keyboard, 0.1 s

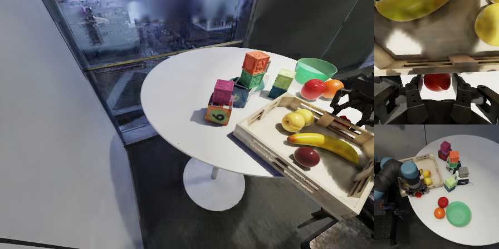R 502 344 335, 0 100 0, -56 0 83, 48. Camera 378, 0 73 68, 100 1 0

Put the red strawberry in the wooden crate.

> w1 x40
